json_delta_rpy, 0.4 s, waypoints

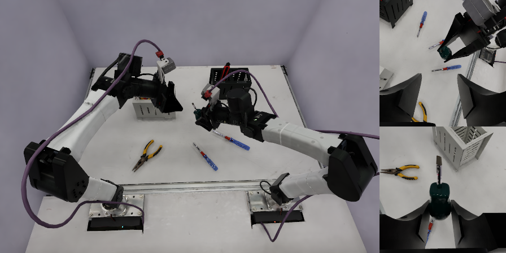R 276 -20 192, 46 78 -43, 85 -53 -4, 34. L 285 70 287, 21 -88 -43, -87 -37 32, 62. Camera -172 47 858, 53 -3 -85, -3 -100 2

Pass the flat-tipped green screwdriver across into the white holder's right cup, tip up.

{"right": {"position": {"x": 3.0, "y": 21.7, "z": 15.6}, "rotation": {"roll": 6.2, "pitch": -6.5, "yaw": 3.2}, "grip": 0.00}, "left": {"position": {"x": 0.1, "y": 0.1, "z": -0.1}, "grip": 0.67}}
